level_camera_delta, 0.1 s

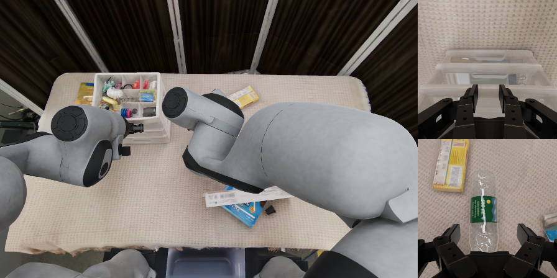R 36 711 325, 34 91 24, 57 0 -82, 78. L -266 691 309, 1 93 38, -100 1 -1, 30. Camera 841, 0 93 37, 100 0 0

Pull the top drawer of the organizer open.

R495509508500499499499 L500500500500500500499
